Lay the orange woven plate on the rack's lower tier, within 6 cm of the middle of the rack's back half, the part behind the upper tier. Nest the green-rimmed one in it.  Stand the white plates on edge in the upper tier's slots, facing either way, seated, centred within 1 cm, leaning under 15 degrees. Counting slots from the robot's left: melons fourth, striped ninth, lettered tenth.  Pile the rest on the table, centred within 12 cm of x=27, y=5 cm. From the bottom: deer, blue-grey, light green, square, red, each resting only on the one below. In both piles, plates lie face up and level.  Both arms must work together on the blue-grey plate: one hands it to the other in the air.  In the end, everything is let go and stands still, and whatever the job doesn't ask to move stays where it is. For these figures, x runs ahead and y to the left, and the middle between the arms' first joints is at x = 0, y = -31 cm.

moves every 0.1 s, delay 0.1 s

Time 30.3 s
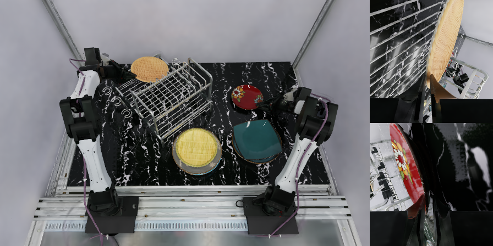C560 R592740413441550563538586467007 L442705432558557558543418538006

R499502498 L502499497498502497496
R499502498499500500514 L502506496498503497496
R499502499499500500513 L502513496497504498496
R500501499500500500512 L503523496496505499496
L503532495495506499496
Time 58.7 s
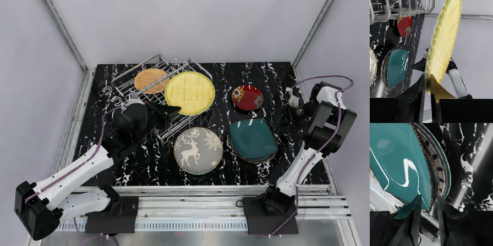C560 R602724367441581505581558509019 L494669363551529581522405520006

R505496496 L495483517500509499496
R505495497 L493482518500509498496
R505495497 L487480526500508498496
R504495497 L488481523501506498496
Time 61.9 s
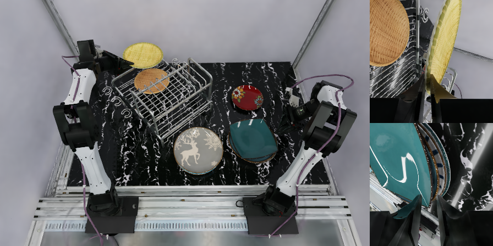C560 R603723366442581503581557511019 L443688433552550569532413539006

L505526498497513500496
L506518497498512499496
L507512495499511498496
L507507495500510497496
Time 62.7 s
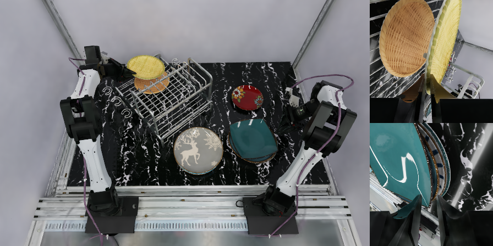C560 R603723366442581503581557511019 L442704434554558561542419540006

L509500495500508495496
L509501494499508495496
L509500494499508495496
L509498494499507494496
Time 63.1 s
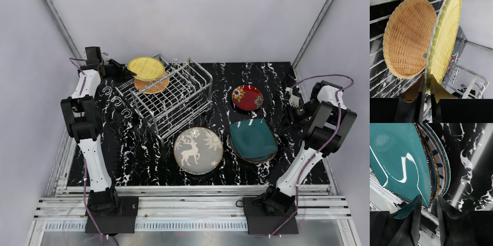C560 R603723366442581503581557511019 L442707434554559560544420540006

L510493494500507494496
L510490495500506494496
L510489495500506494496
L510489495500506493496
L510489495500506494496
L510489495500506494496
L510489495500506494496
L509490494500506493496
L509490494500506493496
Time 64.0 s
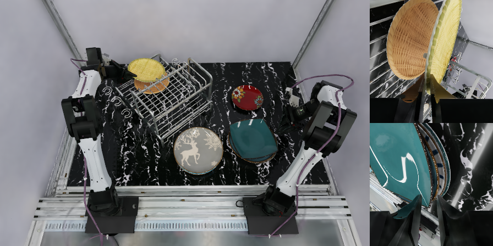C560 R603723366442581503581557511019 L442708434554560559545420540006

L509491495500506494496
L508492495500506494496
L508492495500505495496
L508493495500505495496
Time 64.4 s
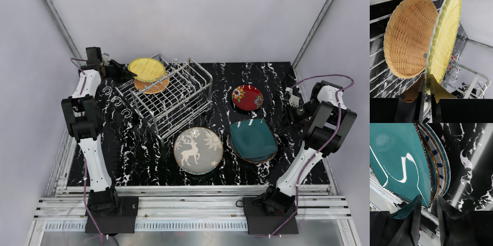C560 R603723366442581503581557511019 L442707434555559559544419539006

L507494495500505495496
L507494495500505495496
L508494495499505495496
L508494495499505495496
L508494495500505495496
L507494495500505495496
L507495495500505495496
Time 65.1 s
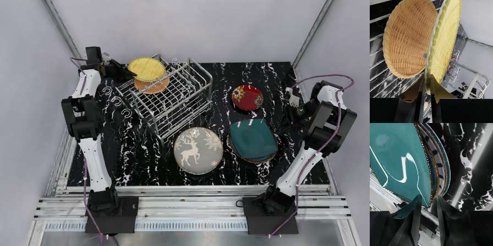C560 R603723366442581503581557511019 L442707434556559559544419539006

L507495495500505495496
L508495495500505494496
L508495495500505494496
L507495495499505494496
L507495495499504495496
L507495495499504495496
L507495495500504495496
L507495495500504495496
R497501501500499501500 L508501495499505495496
R495503501 L508508495498506496496
R493505501498498501500 L509516496498507496496
R491507502498497502500 L509521496497507497496
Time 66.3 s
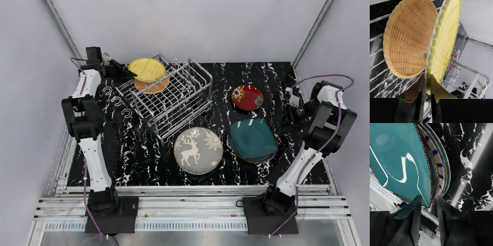C560 R603723366442581503581557511019 L442709434556560558545420539006

R492507502498497502500 L509516496498507496496
R492509502497497502500 L508511496499507496496
R491511501497497502500 L508506497500506496496
R490512500496497503500 L507506498500506496496
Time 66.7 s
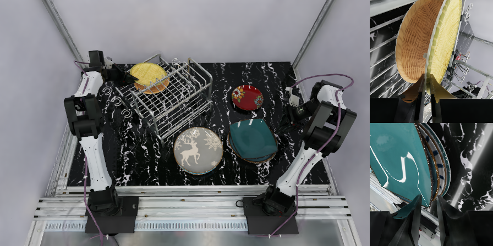C560 R602723367442582503581557512019 L442714434557561555547421540006

R491512500496497503500 L506508498499505496496
R493512499496498503500 L505509499499504497496
R493512499496498503500 L504507499499504497496
R494511499496498502500 L504505500499503497496
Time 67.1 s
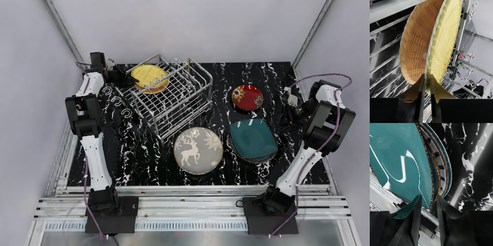C560 R602723367442581502581557512019 L443718434559562553547421540006

R494511499496498502500 L503503501500503497496
R494511499496498502500 L504500500500503497496
R494510499496498502500 L504500499500503497496
R494510499496498502500 L504500499500503497496
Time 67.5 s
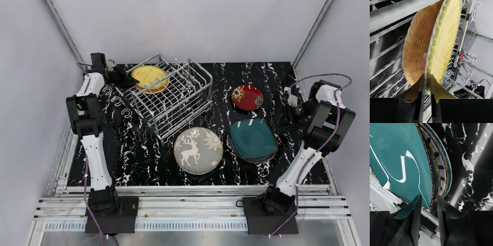C560 R602723367442581502581557512019 L443719434559562552547421540006

R494510499497499502500 L504500499500503497496
R496507499 L504500499500503497496
R497506499 L504500499500503497496
R496506499 L504500498500503497496
R497506499 L504500498500503498496
R497506499 L504500498500503498496
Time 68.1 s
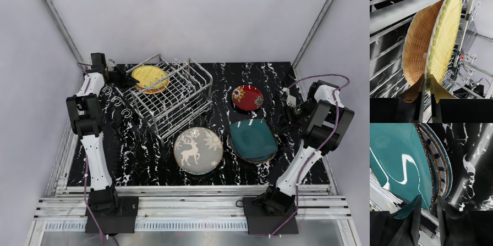C560 R601725367441581501580558512019 L443719434559561552547421539006

R496506499 L504500498500503498496
R496506499 L504500498500503498496
R497506499 L504500498500503498496
R497506499 L504500498500502498496
R496506499 L503500498499502498496
R497506499 L503500497
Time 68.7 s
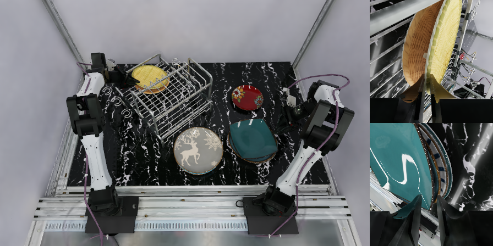C560 R601725367441581501580558512019 L443719434560561552547421539006

R497506499 L503500498
R497506499 L503500497
R496506499 L503500497
R496506499 L503500497
R497506499 L503500497
R497506499 L502500497
R497506499 L502500497
R497506499 L502500497
R497506499 L503500497
R497505499 L503500497
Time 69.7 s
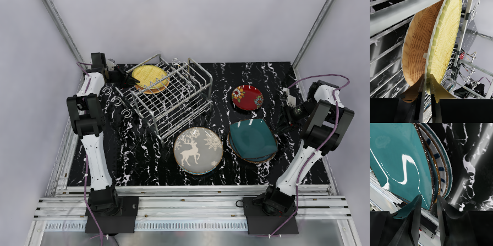C560 R601725367441581500580558511019 L443719435560561552547421538006

R497504500 L503500497
R498502500 L502500497
R498501500 L501500498
R499501500
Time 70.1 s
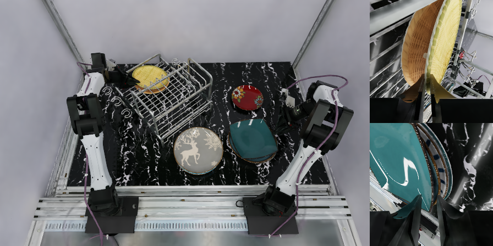C560 R600726367441581499580559511019 L444719434561561551547420538006

hold
R499501500
R498501500 L500500499500500499530
R497502500500499501500 L500500499500500500530
R496502500 L500500499500500500526
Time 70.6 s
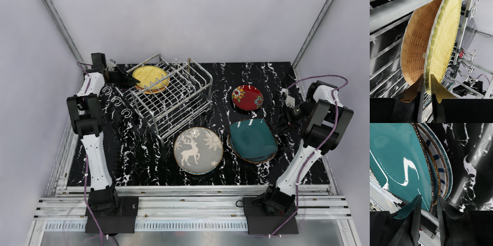C560 R600726367441581499580559511019 L444719434562560551546420538033

R495502500 L500501500
R494503499499498501500 L495499497
R494505499 L492495494
R493507499498498502500 L488490490
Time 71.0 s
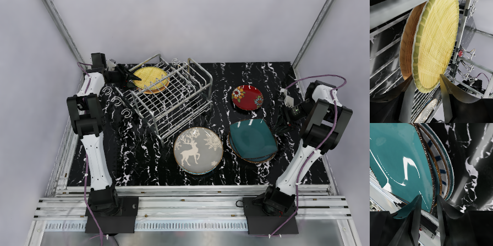C560 R599726367441580498580559512019 L444719434563560550546420538034

R493508499497498502500 L483486487
R492508498497498502500 L482475486
R491507498497497502500 L483466487
R492504498 L488462489
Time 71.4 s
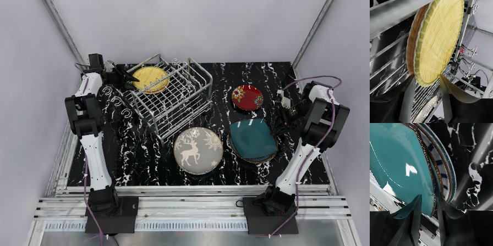C560 R597728367440579494579561512019 L441719431563561549545421540034

R493503498 L493458492503499502500
R494503498499498501500 L494459495503499502500
R494503497 L494464495502499502500
R493504497 L494469496502498502500
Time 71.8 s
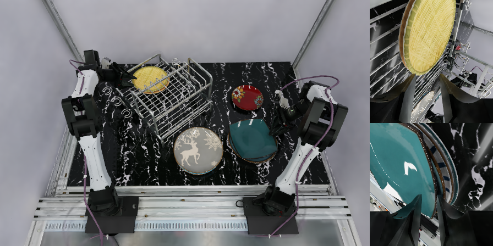C560 R596728367440579493578561513019 L440712431563560549545420539034

R493504497498498501500 L494474495501498502500
R494504497 L494477495501498502500
R496503498 L494476496501498502500
R496503498498499501500 L493478497502498502500
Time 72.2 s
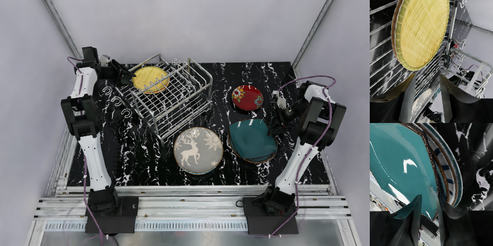C560 R595729367439579491578561514019 L440708430564560548545420539034

R494505497 L494482496502498502500
R494504497 L494487496501498502500
R495504497 L493487496501498502500
R497503498 L493487496501498502500
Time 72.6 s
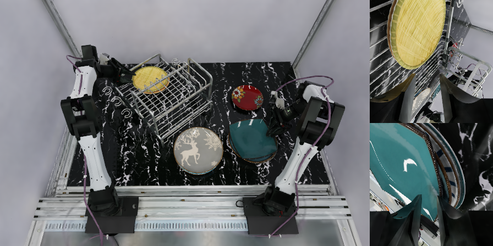C560 R593729366439579490577562514019 L440706430564560549545420539034

R499503498 L493487496502498502500
R499502498 L493487497502498503500
R499502498 L493487498502498503500
R499502498 L493487498502498503500
R499502498 L493487498502498503500
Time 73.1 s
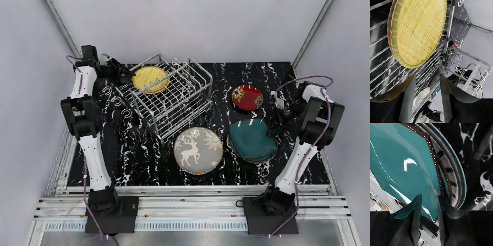C560 R593730366439579490577562514019 L441706430564560548545420539034

R499502498 L493487498503498503500
R499502499 L493488498502498503500
R499502499 L493488498502497503500
L493488498502497503500
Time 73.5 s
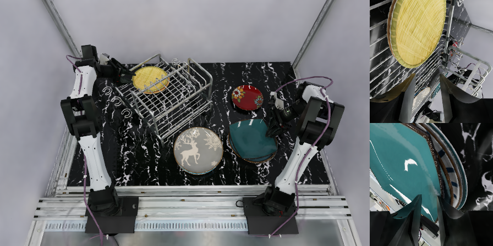C560 R593730366439578489577562514019 L440706430564560548545420539034

L493488498502497503500
L493488498502497503500
L493488498502497503500
L493489498502498502500
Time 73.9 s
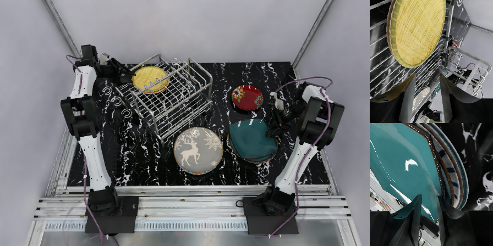C560 R593730366438578489577563513019 L440705430564560548545420539034

L494493498501498502500
L495501499
R501501501 L497508499
R501501501 L498510499498499501500
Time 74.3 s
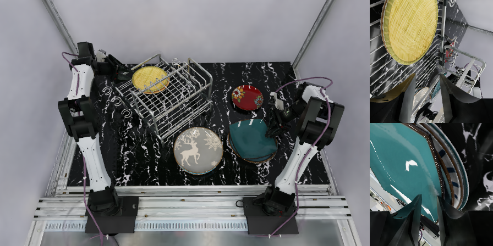C560 R593730365438578489577563513019 L439700430563558551546419536034

R501501501 L498510499498499501500
R501501501 L498510499498499501500
R501501501 L498508500
L498507500
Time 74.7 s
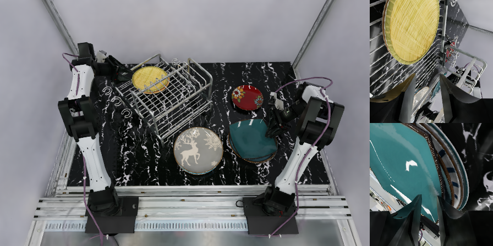C560 R593730365438578489577563513019 L439701429563559551546419537034

L498506501
L498506501
L498505501
L498505501
R503497501501500499500 L496504492502502505486
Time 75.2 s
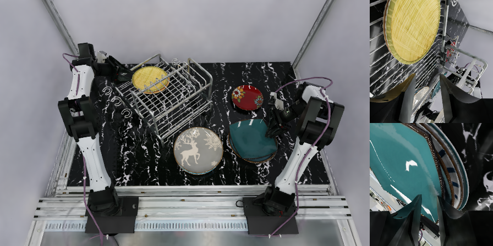C560 R593730365438578489577563513019 L439702429563559550546419537034

R505493501503500499500 L494502484505505508486
R510490501504502498500 L491500472509510511489
R514488502505503498500 L489496466514513514500
R517487503506504497500 L488496460516516516500
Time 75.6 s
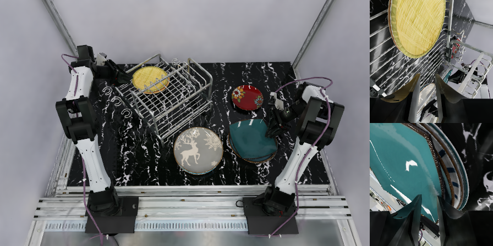C560 R593730365438578489577563513019 L438702422562561549553421531021

R521486504506505497500 L489498457518517517500
R519488504506505497500 L493501457519518518500
R516490504504503498500 L495504456519519518500
R511494504503501498500 L499505457519519519500
